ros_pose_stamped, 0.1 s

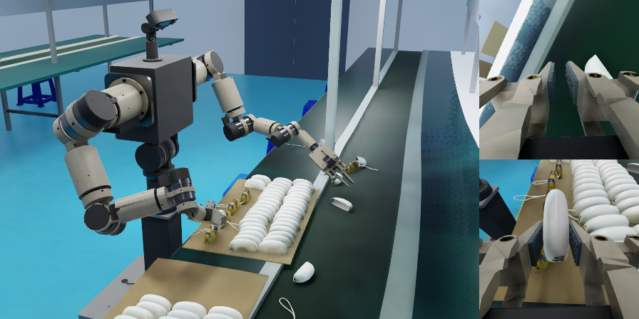R 344 -242 76, -7 84 -54, 100 9 0, 26. L 696 241 78, 79 -29 -54, -61 -50 -62, 13. Camera 948 -1674 861, -32 88 -34, 94 34 0
right_pose: {position: {x: 0.3435, y: -0.2423, z: 0.0763}, orientation: {x: -0.594, y: -0.647, z: -0.323, w: 0.352}}
right_gripper: {position: 0.0263}
left_pose: {position: {x: 0.6960, y: 0.2412, z: 0.0784}, orientation: {x: -0.731, y: 0.488, z: -0.464, w: 0.113}}
left_gripper: {position: 0.0134}

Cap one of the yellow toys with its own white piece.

right_gripper: {position: 0.0000}
left_pose: {position: {x: 0.7078, y: 0.2557, z: 0.0584}, orientation: {x: -0.840, y: 0.351, z: -0.413, w: 0.022}}
left_gripper: {position: 0.0143}
